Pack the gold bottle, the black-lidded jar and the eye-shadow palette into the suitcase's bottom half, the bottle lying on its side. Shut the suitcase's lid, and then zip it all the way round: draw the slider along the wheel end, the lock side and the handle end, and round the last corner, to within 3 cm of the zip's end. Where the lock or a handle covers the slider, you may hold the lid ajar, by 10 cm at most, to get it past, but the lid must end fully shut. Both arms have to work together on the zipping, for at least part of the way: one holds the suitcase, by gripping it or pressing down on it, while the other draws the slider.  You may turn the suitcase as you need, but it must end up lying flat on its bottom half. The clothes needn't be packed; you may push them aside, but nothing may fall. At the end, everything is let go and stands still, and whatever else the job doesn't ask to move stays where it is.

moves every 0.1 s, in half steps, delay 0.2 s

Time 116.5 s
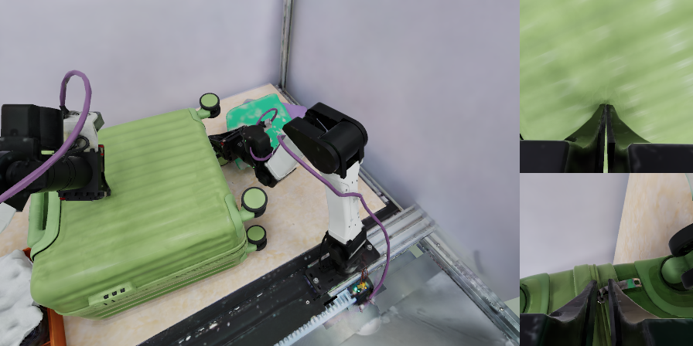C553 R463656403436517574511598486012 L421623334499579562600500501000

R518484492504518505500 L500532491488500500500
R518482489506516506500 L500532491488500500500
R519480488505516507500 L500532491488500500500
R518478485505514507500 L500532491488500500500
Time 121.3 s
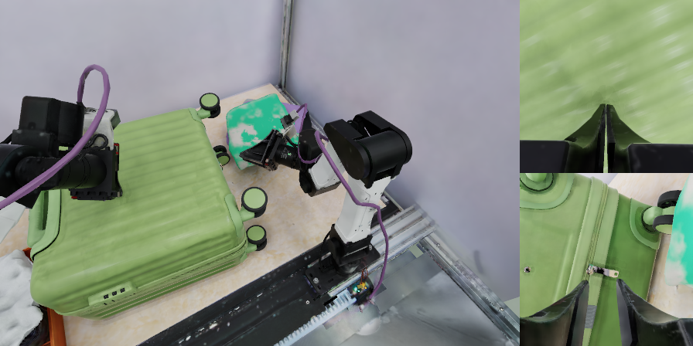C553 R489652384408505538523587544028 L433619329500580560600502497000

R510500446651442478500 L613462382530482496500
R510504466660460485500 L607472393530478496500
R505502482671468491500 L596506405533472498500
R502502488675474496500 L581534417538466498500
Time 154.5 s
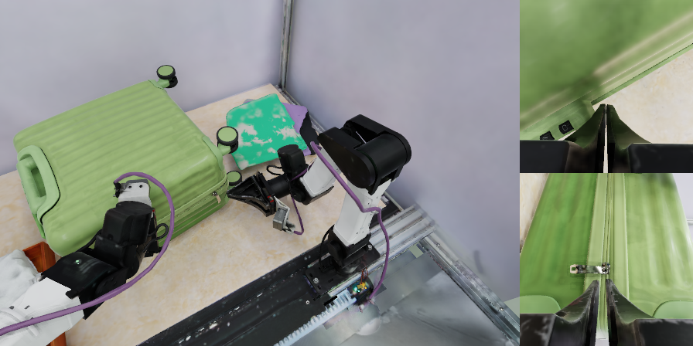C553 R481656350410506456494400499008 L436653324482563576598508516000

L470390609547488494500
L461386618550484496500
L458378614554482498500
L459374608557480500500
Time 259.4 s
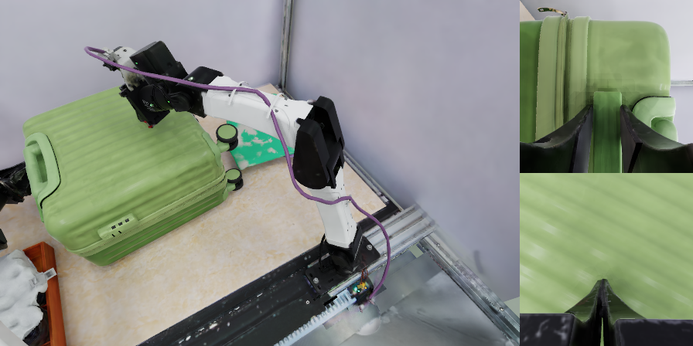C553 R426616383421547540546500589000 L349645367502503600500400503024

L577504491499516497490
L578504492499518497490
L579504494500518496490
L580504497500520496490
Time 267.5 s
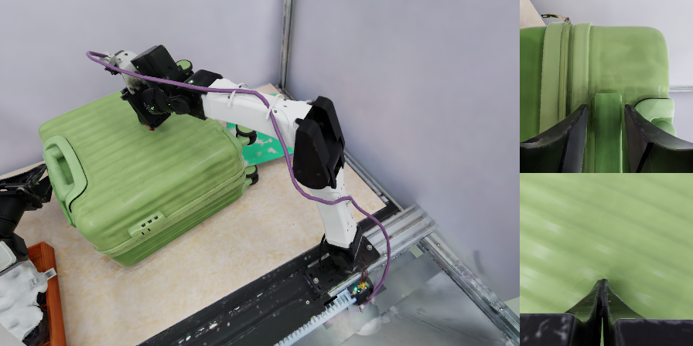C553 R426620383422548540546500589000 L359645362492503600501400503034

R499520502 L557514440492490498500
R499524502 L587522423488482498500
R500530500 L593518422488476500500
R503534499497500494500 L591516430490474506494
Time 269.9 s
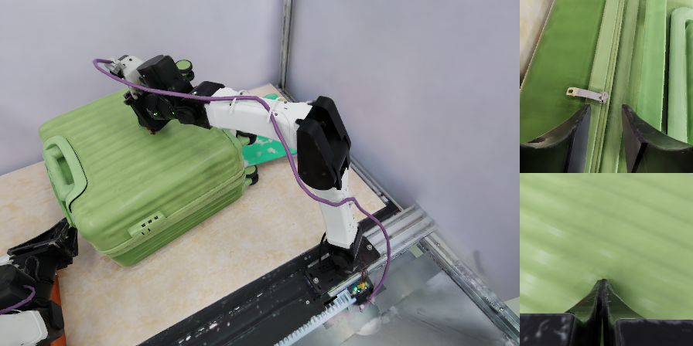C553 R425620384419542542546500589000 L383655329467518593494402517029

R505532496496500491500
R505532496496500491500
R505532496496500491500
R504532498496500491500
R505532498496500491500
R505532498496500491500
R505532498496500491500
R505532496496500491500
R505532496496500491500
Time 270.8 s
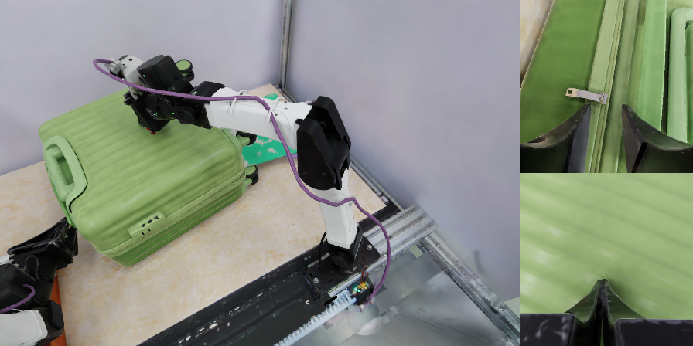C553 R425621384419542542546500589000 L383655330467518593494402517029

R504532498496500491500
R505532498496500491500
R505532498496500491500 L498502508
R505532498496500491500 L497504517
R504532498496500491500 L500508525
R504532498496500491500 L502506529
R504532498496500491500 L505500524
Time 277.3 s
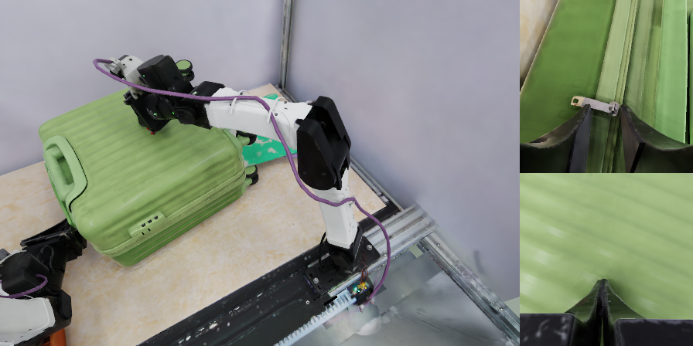C553 R425620384419541542546500589000 L384658335466521592493402519027

R505532496496500491500 L497488498
R504532498496500491500 L503496499
R505532498496500491500 L506506501
R505532498496500491500 L506508501
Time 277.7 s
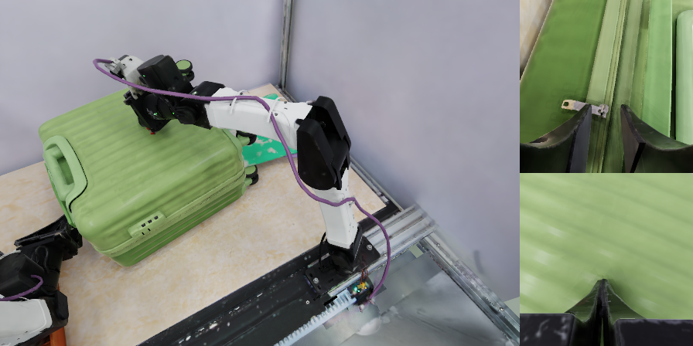C553 R425620384419541542546500589000 L383656335466518592494402517027

R504532498496500491500 L506506501
R505532496496500491500 L506506501
R505532496496498491500 L504506500
R505532498496500491500 L504508500
R505532498496500491500 L504506500
R505532496496500491500 L504506500
R505532496496500491500 L504506500
R505532496496498491500 L508508502
R505532498496500491500 L511508504
R505532498496500491500 L511508504
R505532496496500491500 L511508504
R505532496496500491500 L510508503
R505532496496500491500 L510508503
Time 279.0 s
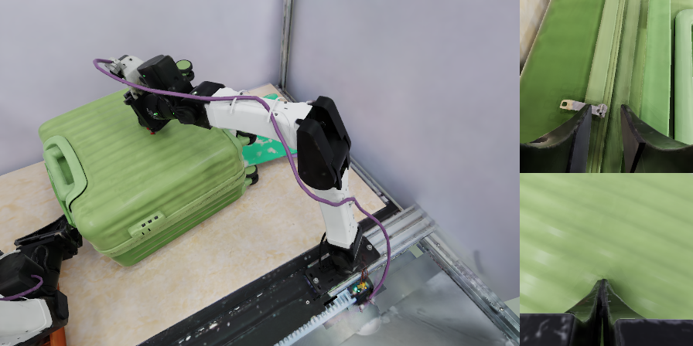C553 R425620384419541542546500589000 L383655335466518592494402517027

R504532498494500490500 L510508503
R504532498496500491500 L510508503
R505532498496500491500 L510508503
R505532496496500491500 L510508503
R505532496496500491500 L510508503
R505532496496500491500 L510508503
R505532496494500490500 L510508503
R506532497494500490500 L510508503
R505532496496500491500 L510508503
R504532498496498491500 L510508503497502498495
R505532496496500491500 L510508503497502498495
R505532498496500491500 L510508503497502498495
R505532496496500491500 L510508503498502499495
R505532496494500490500 L508508502498502499495
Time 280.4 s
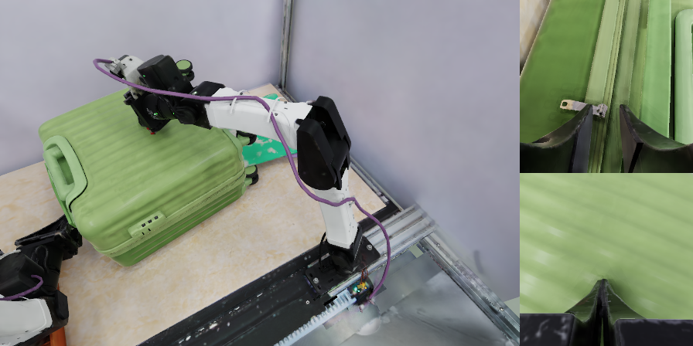C553 R425620384419541542546500589000 L383655335466518592494402517024

R505532496494500490500 L508506502498502499495
R504532498496500491500 L504504500498500499495
R505532496496498491500 L503504502498500499495
R505532496496498491500 L502502501500500500495
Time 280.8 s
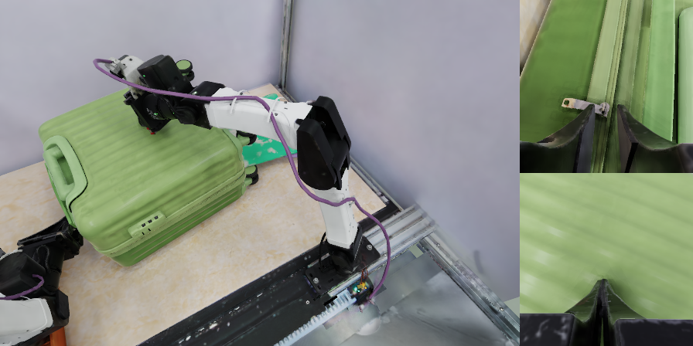C553 R425620384419541542546500589000 L384656335467518592494402517020

R505532496494500490500 L502500501500500500495
R505532498496500491500 L500500500500500500495
R505532498496500491500 L498498499500498500495
R505532498496500491500 L498498499500498500495
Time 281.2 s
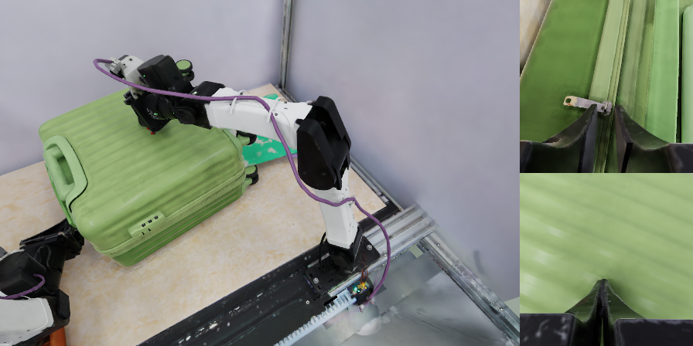C553 R425620384419541542546500589000 L384657335468519593493402518015

R505532496496500491500 L498498499502498501495
R505532496496500491500 L497496501502498501495
R505532496496500491500 L497496501502498501495
R505532496496500491500 L497496501502498501495
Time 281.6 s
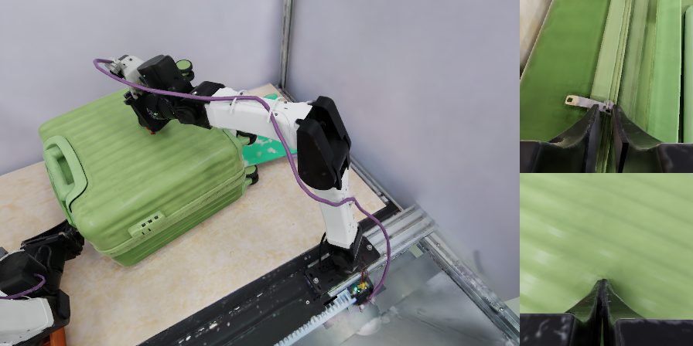C553 R425620384419541542546500589000 L385657335468520593493402518012

R505532496496500491500 L495502502500498500504
R504532498496500491500 L493508505
R505532496494500490500 L487510511
R505532496496500491500 L480512519
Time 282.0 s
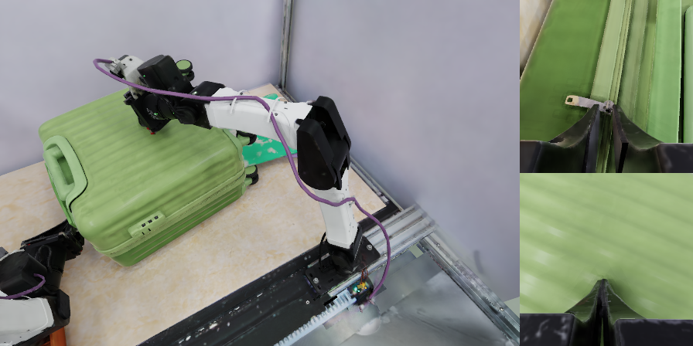C553 R425620384419541542546500589000 L385657335468520593493402518012

R505532496494498490500 L472516525
R503532495494498490500 L464518530
R502532492494498490500 L458520534495496497500
R501532487494496490500 L452522532495496497500
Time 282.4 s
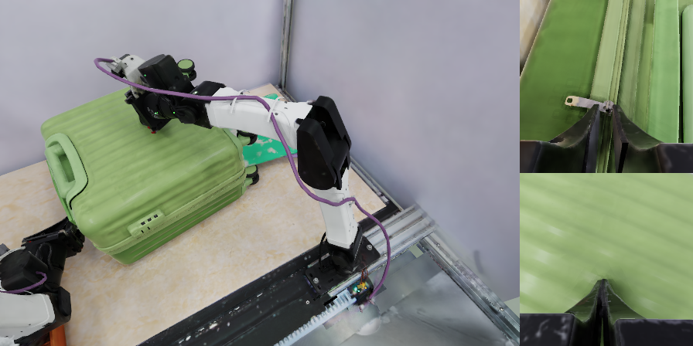C553 R426620385420541543547500588000 L384657338469517594494401516012

R498532483493494492500 L446522534495494497500
R497532480493494492500 L439524534493492496500
R497532477493494492500 L433524533493490496500
R495532476493494492500 L428526533490488497500
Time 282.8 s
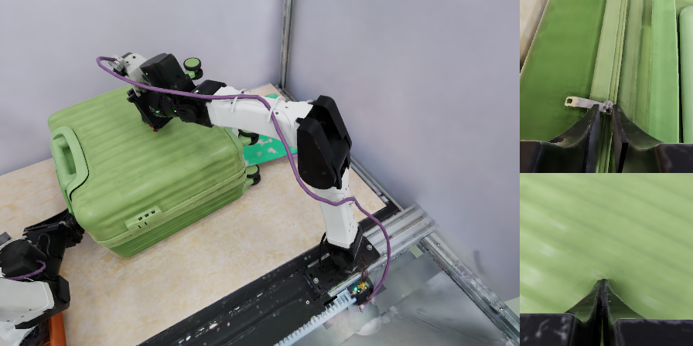C553 R427620387421541545549499587000 L382657344474515595495401514012

R495532476493492492500 L423524530490486497500
R495532476493492492500 L417522529490484497500
R495532476493492492500 L413516527492480498500
R495532476493492492500 L411512523493478501500
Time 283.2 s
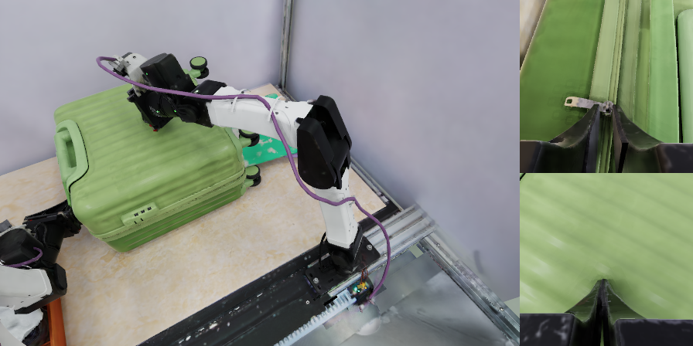C553 R427620387421541545549498587000 L379657351479513597495401513012

R495532476492492491500 L413508520493476501500
R495532476492492491500 L413506515495474502500
R495532476492492491500 L415500512495474502500
R495530476492492491500 L417494508498472503500
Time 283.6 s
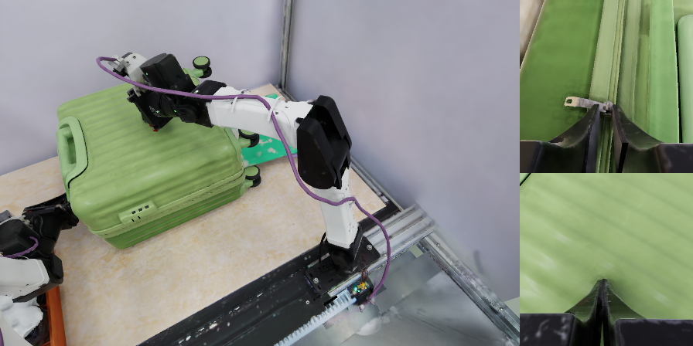C553 R427620387421541545549498587000 L377657356483513598496401513012

R495530476492492491500 L421494501496472502500
R496530475492492491500 L424494496498472503500
R495530476491492492500 L425494494498472503500
R496530475492492491500 L425494494498472503500
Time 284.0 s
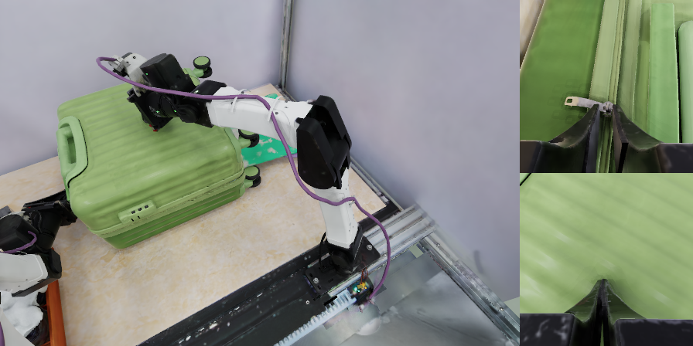C553 R427621387421541545549498587000 L376657358484514598496401513012

R495530476492492491500 L425494494498472503500
R495530476493492492500 L425494494498472503500
R495530476493492492500 L431494493499472502500
R495530476491492492500 L436494491501474503500
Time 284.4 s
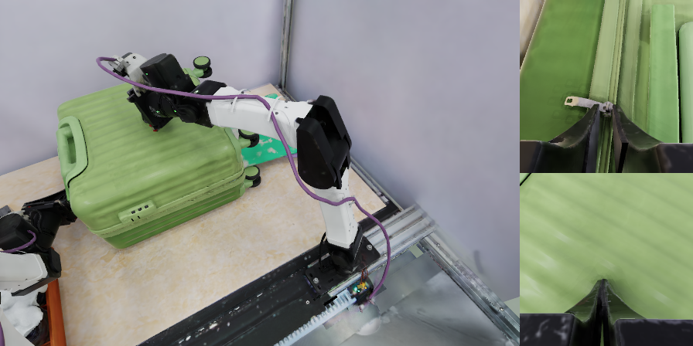C553 R427621387421541545549498587000 L376657359484514598496401514012

R495530476491492492500 L439496490501474503500
R496530475493492492500 L440496489501474503500
R496530475492492491500 L441496490501474503500
R495530476492492491500 L443496491501474503500
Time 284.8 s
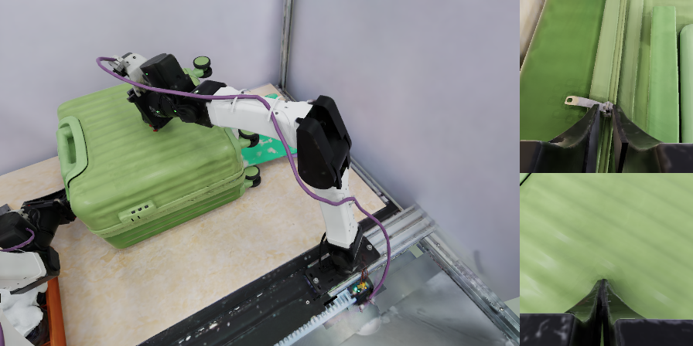C553 R427621387421541545549498587000 L375657359484515598495401514012

R496530475492492491500 L444496489501474503500
R496530475492494491500 L444496489501474503500
R496530475492494491500 L444496489501474503500
R496530475492492491500 L444496489501474503500
R497530477492494491500 L444496489501474503500
R496530475492494491500 L444496489501474503500
R495530476492494491500 L444496489501474503500
R495530476492494491500 L444496489501474503500
R496530475492492491500 L444496489501474503500
R496530475492494491500 L500500500500500500500
R498530476492494491500
R497530477492494491500
R498530476492494491500
R498530476492494491500
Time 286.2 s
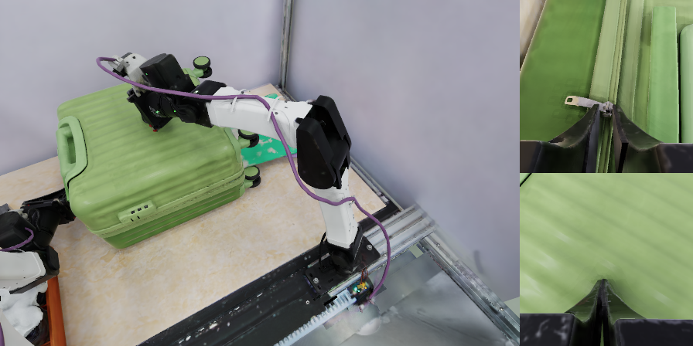C553 R427621387421541545549498587000 L375657359485515598495401515012

R498530476492494491500
R497530477492494491500
R498530476492494491500
R498530476492494491500
R498530476492494491500 L497500498500498500514
R498530476492494491500 L498500499500498500509
R498530476492494491500 L498500499500498500506
R497530477492494491500 L503510499
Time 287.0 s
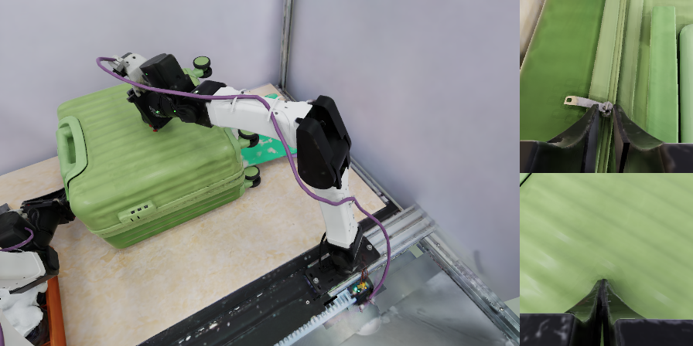C553 R427621387421541545549498587000 L375656359484514598496401514018

R497530477492494491500 L503510499
R498530476492494491500 L503508499
R498530476492494491500 L501508498498494499500
R497530477492494491500 L499508497497488501500
R498530476492494491500 L497508498499484502500
R497530477492494491500 L495508497499478502500
R497530477492494491500 L498508495499482502500
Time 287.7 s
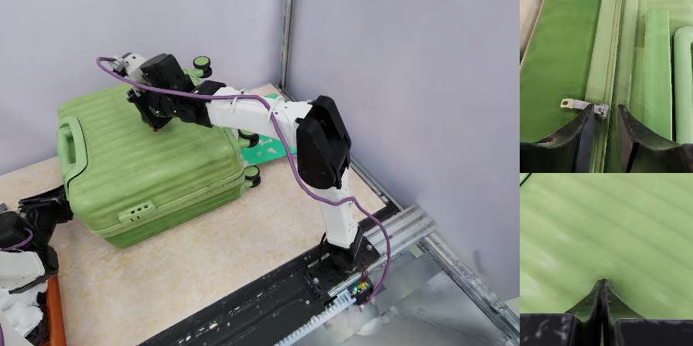C553 R427621387421541545549498587000 L374656359483513598496401513022

R498530476492494491500 L504508493499486502500
R498530476492494491500 L508508493499494502500
R497530477492494491500 L513508494
R497530477492494491500 L519508495
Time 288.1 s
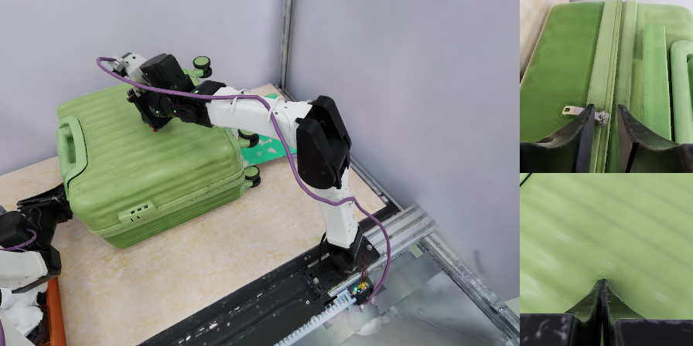C553 R426621387421541545549498587000 L371656360475513596496401513021

R497530477493494492500 L535532495488508493500
R497530477493494492500 L546556496479514488500
R497530477492494491500 L542566494477514487500
R497530477492494491500 L539566497477514487500
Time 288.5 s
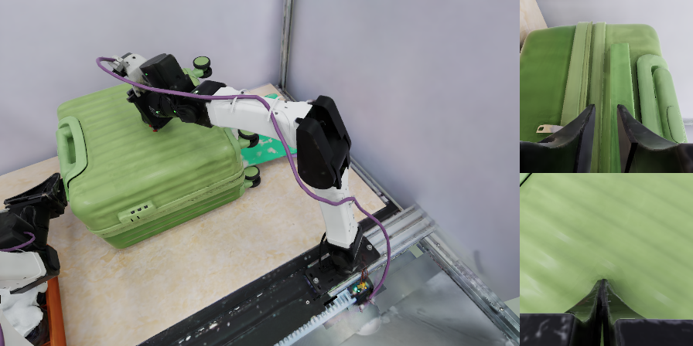C553 R426621387421541545549498587000 L367648359467502594502400503020

R497530477492494491500 L534558501479512488500
R497530477493494492500 L522546501483508490500
R497530477493494492500 L512536500488504493500
R497530477493494492500 L506530497490502494500
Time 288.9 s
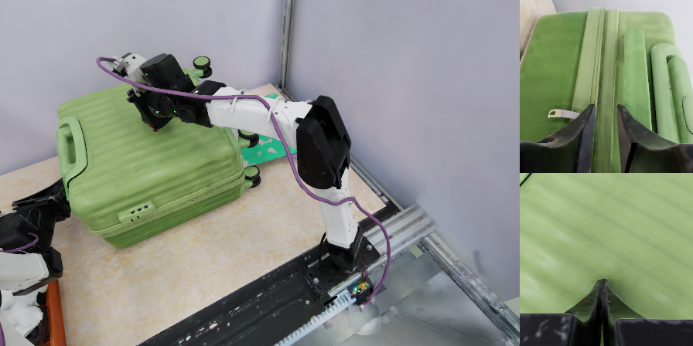C553 R426621387421541545549498587000 L371652359471507595499400507020

R497530477493494492500 L506530497490502494500
R497530477492494491500 L506538497486504492500
R497530477492494491500 L507544495484506491500
R497530477493494492500 L510550494483506490507
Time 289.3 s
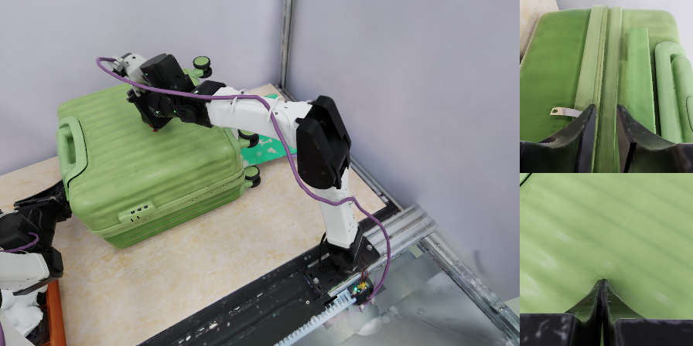C553 R426621387421541545549498587000 L371653359471508595498400508019

R497530477493494492500 L514556496481508489507
R497530477493494492500 L519556499483508490506
R497530477492494491500 L526560503483508490500
R497530477492494491500 L519536506490504497500
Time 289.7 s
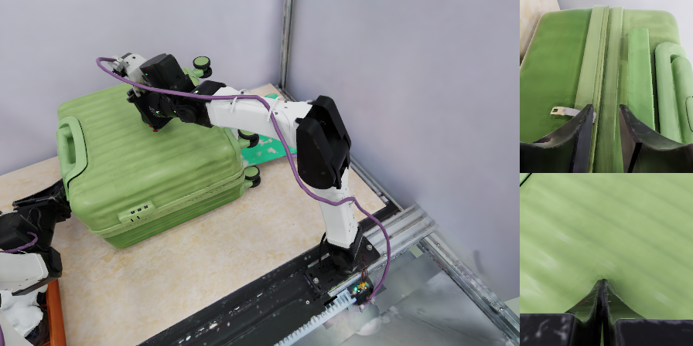C553 R426621387421541545549498587000 L371654358472512595496401511025

R497530477493494492500 L507514508
R497530477493494492500 L502510508
R497530477492494491500 L502510508
R497530477493494492500 L502510508
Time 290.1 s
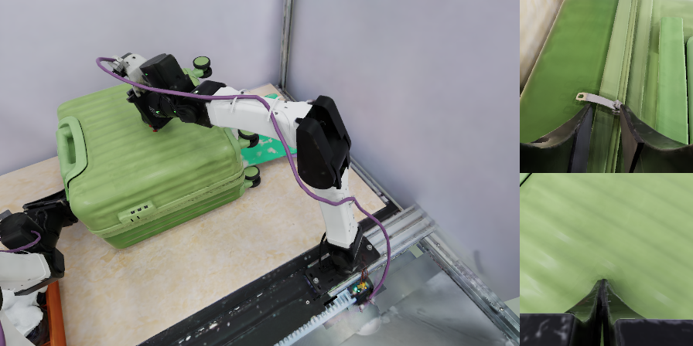C553 R426621387421541545549498587000 L375659358476519595493402517026

R497530477493494492500 L502510508
R497530477492494491500 L503510506
R497530477492494491500 L502510505
R497530477493494492500 L502510505
R497530477493494492500 L502510505
R497530477492494491500 L502508504
R497530477493494492500 L503508502
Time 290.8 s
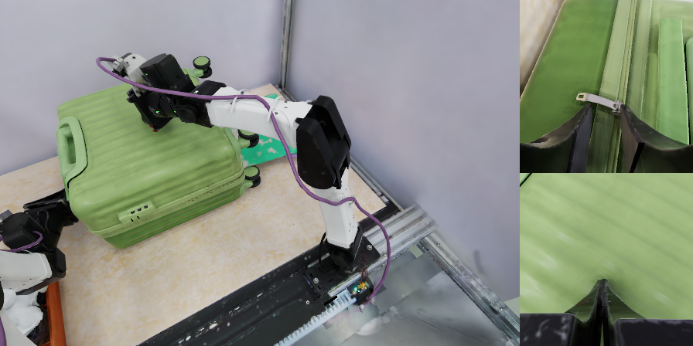C553 R426621387421541545549498587000 L374659359474518595493402516026

R497530477493494492500 L503508502
R497530477492494491500 L503508502
R497530477492494491500 L503508502
R497530477493494492500 L503508502
R497530477493494492500 L503508502
R497530477492494491500 L503508502
R497530477492494491500 L503508502
R497530477493494492500 L503506502498502499500
R497530477493494492500 L501504503
R497530477492494491500 L501500503502500501500
R497530477492494491500 L498496503
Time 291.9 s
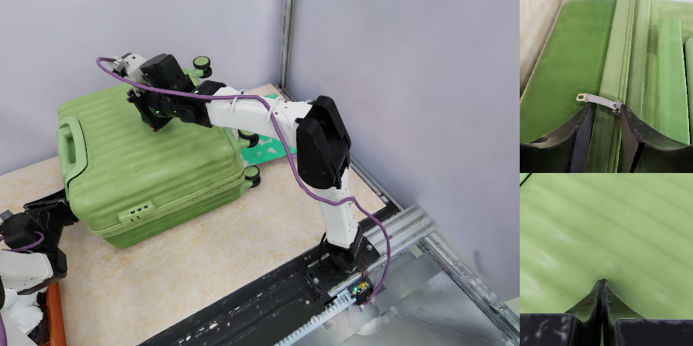C553 R426621387421541545549498587000 L374659359474517595494401516026

R497530477493494492500 L495492504503498502500
R497530477493494492500 L495488504505498503500
R497530477493494492500 L494486503505498503500
R497530477492494491500 L494484503507498504500
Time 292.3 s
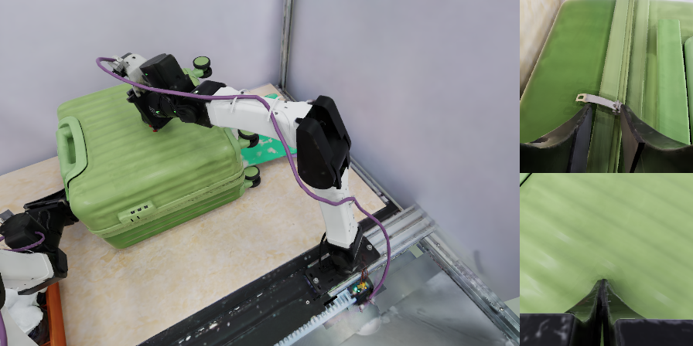C553 R426621387421541545549498587000 L374659359473516595495401515026

R497530477492494491500 L494484503505498503500
R497530477493494492500 L494484503505498503500
R497530477493494492500 L494484503
R497530477493494492500 L494484503
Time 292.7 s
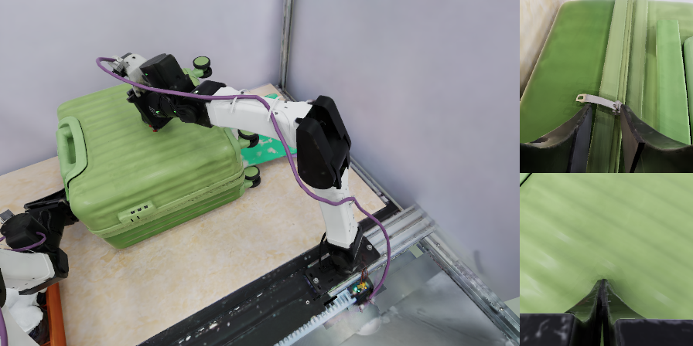C553 R426621387421541545549498587000 L374659359473515595496401515026

R497530477493494492500 L495486502
R497530477492494491500 L495486502
R497530477492494491500 L495486502
R497530477492494491500 L495486502
R497530477493494492500 L495486502
R497530477493494492500 L496486502
R497530477492494491500 L496486502
R497530477492494491500 L496486502
R497530477493494492500 L496486502
R497530477492494491500 L496486502
R497530477492494491500 L495486502504500500508
R497530477493494492500 L495484502504500500508
R497530477493494492500 L495484502504500500506
R497530477492494491500 L496484500
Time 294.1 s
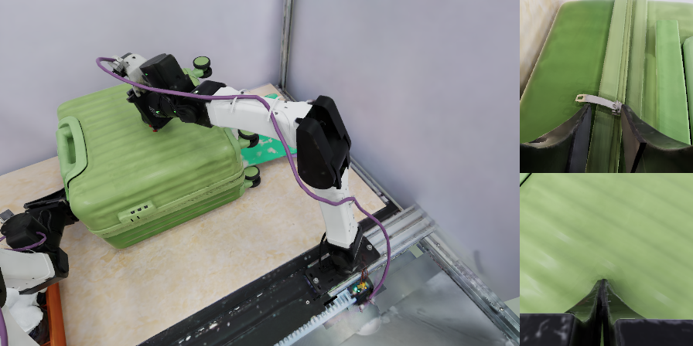C553 R426621387421541545549498587000 L374659359472515595496401515030

R497530477492494491500 L496484500
R497530477492494491500 L497484498
R498530476492494491500 L497484498
R497530477493494492500 L497486498
R497530477493494492500 L498486499
R497530477492494491500 L498486499
R497530477492494491500 L498486499
R497530477493494492500 L501488498
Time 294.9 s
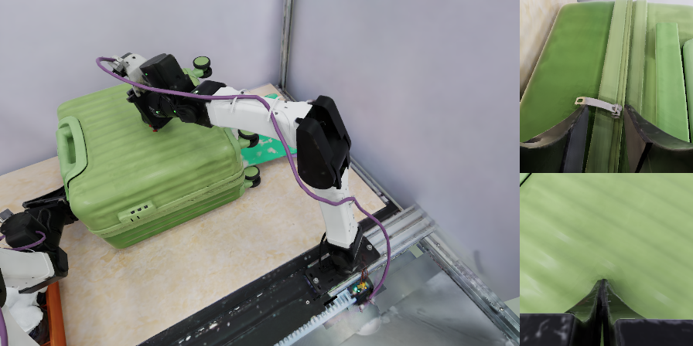C553 R426621387421541545549498587000 L373659360472515595496401514033

R497530477492494491500 L501490498
R497530477492494491500 L501494498
R497530477493494492500 L501494498
R497530477493494492500 L501496498
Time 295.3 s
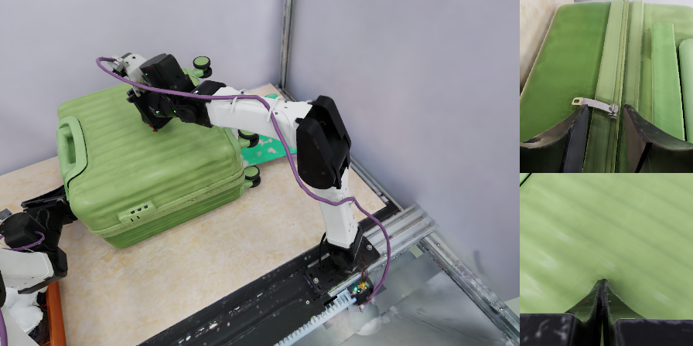C553 R426621387421541545549498587000 L373658360472514595496401513033

R497530477492494491500 L501496498
R497530477492494491500 L501496498
R497530477492494491500 L501496498
R497530477492494491500 L501496498
R497530477493494492500
R497530477493494492500
R497530477492494491500
R497530477492494491500
R497530477493494492500 L503494499500500500495
R497530477493494492500 L503492499500500500495
R497530477492494491500 L504496500500500500495
R497530477492494491500 L504502500498500499495
R497530477492494491500 L506506501498500499495
R497530477493494492500 L506508501497500498495
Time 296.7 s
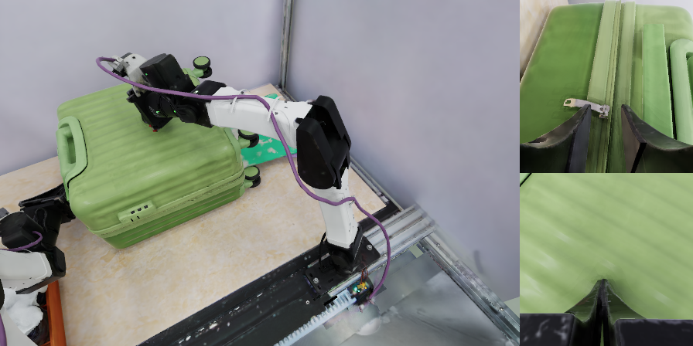C553 R426621387421541545549498587000 L373656359472512595497401512027

R497530477493494492500 L504512500497500498495
R497530477492494491500 L506512501497500498495
R497530477492494491500 L506514501497500498495
R497530477493494492500 L504512500497500498495
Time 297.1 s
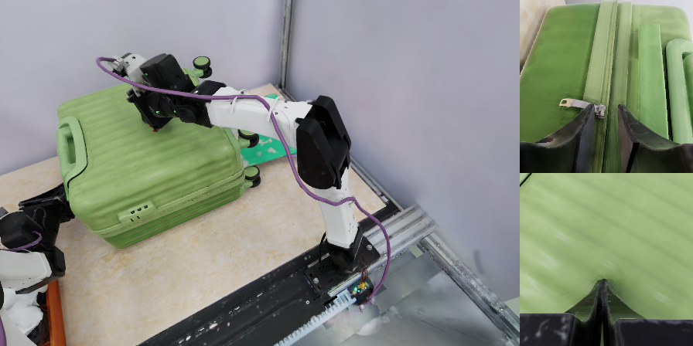C553 R426621387421541545549498587000 L373655359472512595497401511021

R497530477493494492500 L504510500497500498495
R497530477492494491500 L503510502497500498495
R497530477492494491500 L503508502498500499495
R497530477492494491500 L503508502498500499495
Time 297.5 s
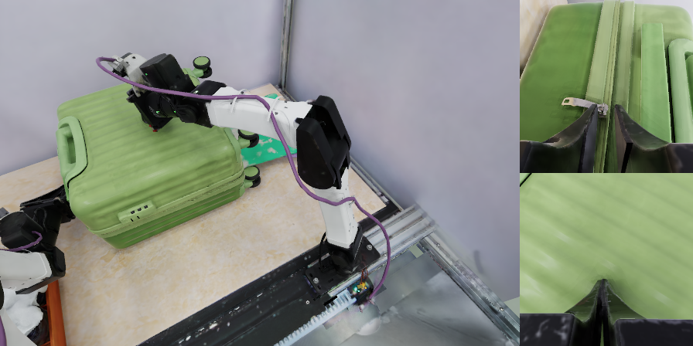C553 R426621387421541545549498587000 L373656359472512595496401512015

R497530477492494491500 L502506501498500499495
R497530477493494492500 L502504501500500500495
R497530477493494492500 L502502501500500500495
R497530477492494491500 L502498501502502501495
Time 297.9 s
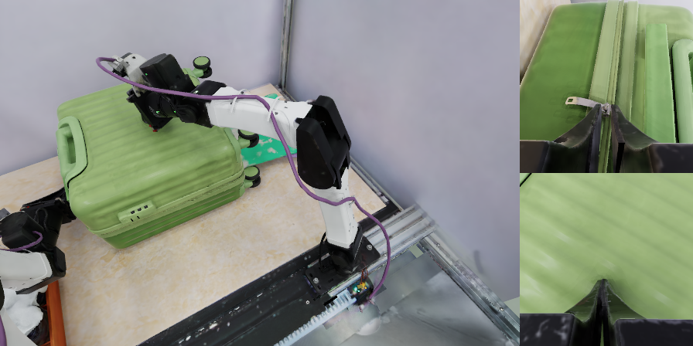C553 R426621387421541545549498587000 L373657359472514595495401513007

R497530477492494491500
R497530477492494491500 L492506498
R497530477493494492500 L492506498
R497530477492494491500 L492506498
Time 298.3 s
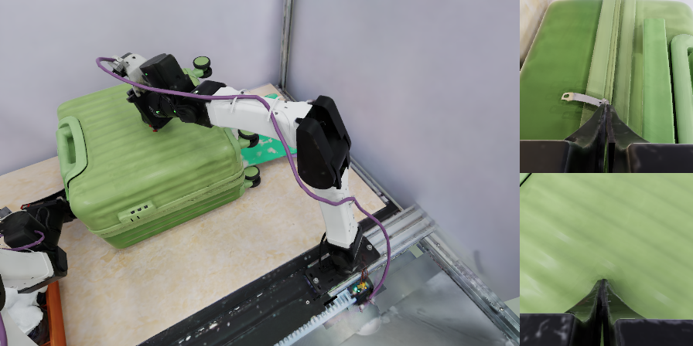C553 R426621387421541545549498587000 L374656360473512595496401512000

R497530477492494491500 L494506499497500501508
R497530477492494491500 L494506499
R497530477493494492500 L494506499
R497530477492494491500 L496506500
R497530477493494492500 L497506501
R497530477492494491500 L497506501
R497530477492494491500 L497506501
R497530477492494491500 L497506501
R497530477493494492500 L497508501
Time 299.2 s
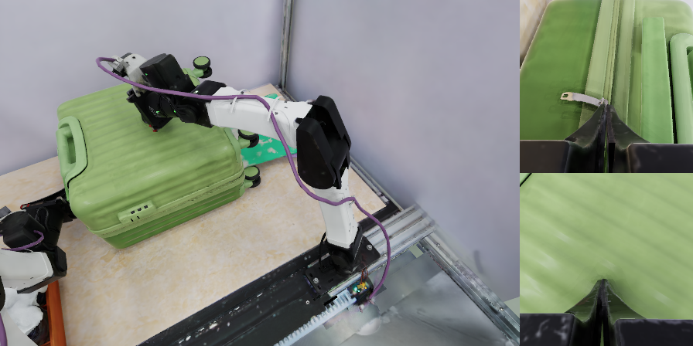C553 R426621387421541545549498587000 L374656360474512596497401511000

R497530477492494491500 L498508499
R497530477492494491500 L498508499
R497530477492494491500 L498508499
R497530477493494492500 L498508499
R497530477493494492500 L498508499497498498528
R497530477492494491500 L498508499498498499528
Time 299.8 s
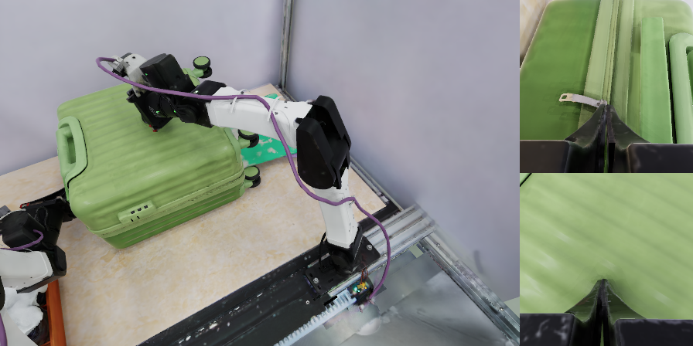C553 R426621387421541545549498587000 L374655360474512596497401512000

R497530477492494491500 L501508498497498498522
R497530477492494491500 L502496501
R497530477492494491500 L502494501
R497530477491494492500 L502494501
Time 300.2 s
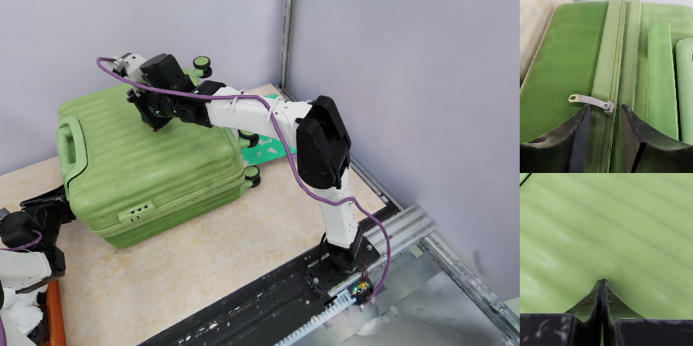C553 R426621387421541545549498587000 L373657359473515595496401514028

R497530477492494491500 L502496501
R497530477492494491500 L501496503
R497530477493494492500 L500496504
R497530477491494492500 L499496506
R497530477492494491500 L497498510
R497530477492494491500 L496498511
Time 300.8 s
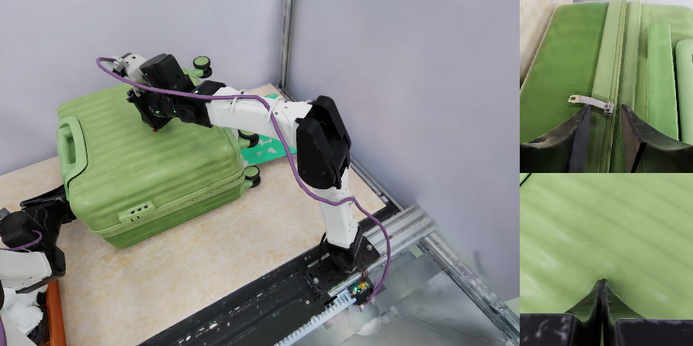C553 R426621387421541545549498587000 L373657360472515595496401514028

R497530477492494491500 L495498513
R497530477493494492500 L497500510
R497530477492494493500 L499500506
R497530477492494491500 L502500505
